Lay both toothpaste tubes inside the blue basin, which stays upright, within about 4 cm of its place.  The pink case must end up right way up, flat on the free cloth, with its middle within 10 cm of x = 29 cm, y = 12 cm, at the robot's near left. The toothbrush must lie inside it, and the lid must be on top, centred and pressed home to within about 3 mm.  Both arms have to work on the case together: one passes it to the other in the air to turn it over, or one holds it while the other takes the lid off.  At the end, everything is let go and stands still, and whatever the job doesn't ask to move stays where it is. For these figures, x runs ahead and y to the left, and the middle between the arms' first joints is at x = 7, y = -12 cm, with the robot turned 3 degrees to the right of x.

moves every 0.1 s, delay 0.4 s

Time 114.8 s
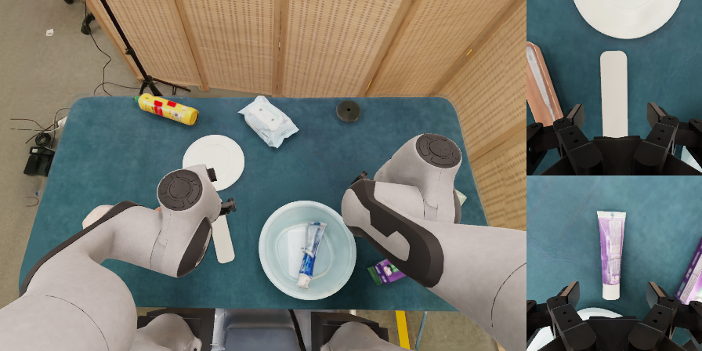C568 R568690304501600501567500426075e557550216 L463690296497599512596500527072e442551206

R499498503
R499496503
R499496502
R498497501
R498497500
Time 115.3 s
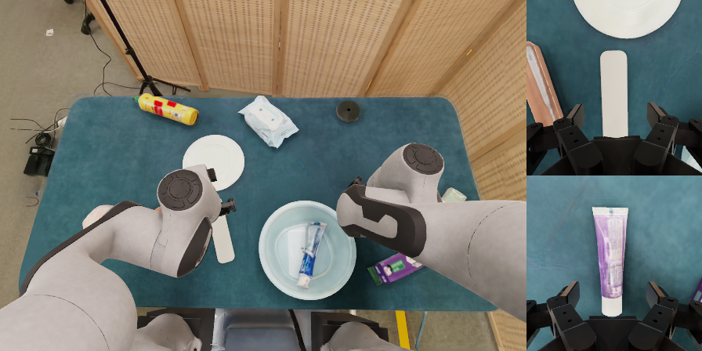C568 R568699304501600499566499425075e559551227 L463690295497599512596500527072e442551207

R498497500
R498497500
R498497499
R499498499
R500498499
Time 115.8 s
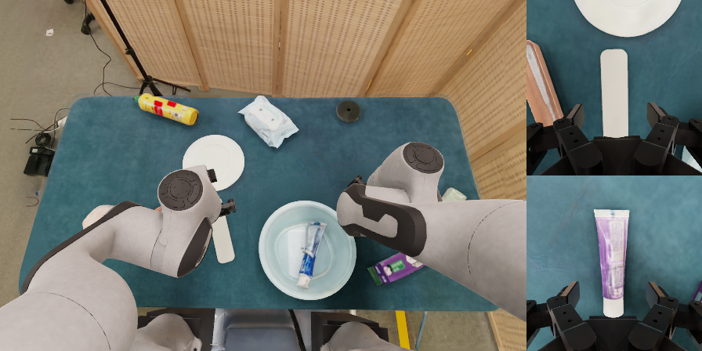C568 R568698305501600500566499425075e559551227 L463690295497599511596500527072e442551207

R500498499
R501498499
R500498498
R500498498
R500499498
